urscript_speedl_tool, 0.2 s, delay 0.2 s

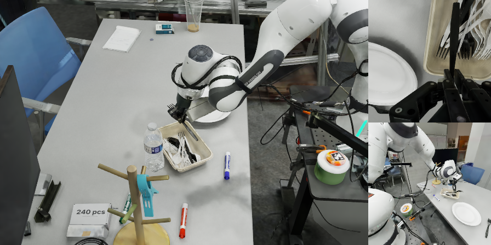R -7 967 1075, -16 96 23, -81 1 -59, 13. Camera 1071, 0 68 74, 100 0 0

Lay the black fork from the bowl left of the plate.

speedl(in_tool([0.041, -0.073, 0.004, -0.16, 0.19, -0.66]), a=5)
rq_move(254)
